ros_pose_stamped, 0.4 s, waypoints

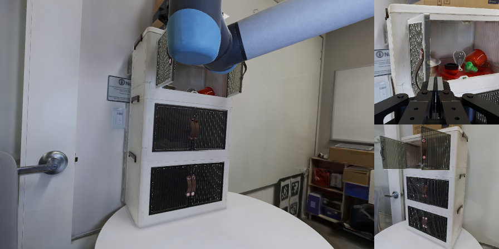R 592 280 701, 89 -45 0, -45 -89 0, 1. Camera 148 546 456, 83 -56 -2, -56 -83 6
pose: {position: {x: 0.5916, y: 0.2797, z: 0.7009}, orientation: {x: 0.689, y: -0.165, z: 0.686, w: 0.165}}
gripper: {position: 0.0011}

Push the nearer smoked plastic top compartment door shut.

pose: {position: {x: 0.6738, y: 0.2930, z: 0.7535}, orientation: {x: 0.679, y: -0.197, z: 0.680, w: 0.196}}
gripper: {position: 0.0004}
